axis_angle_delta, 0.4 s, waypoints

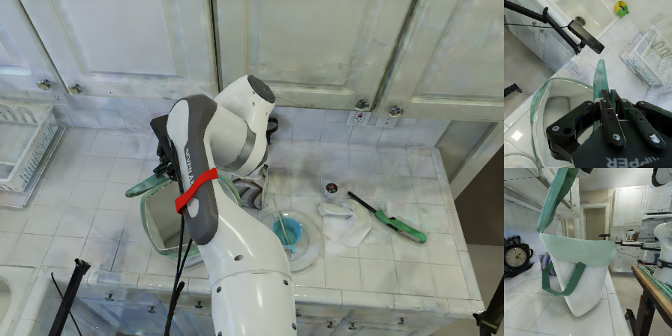R 514 332 426, -14 66 -74, 65 62 43, 11. Camera 62 32 1136, 57 10 -81, 18 -98 0

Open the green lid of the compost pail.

position: 0.2 -0.6 -0.6; rotation: -0.67 0.42 0.61 2.9; gripper: 0.0
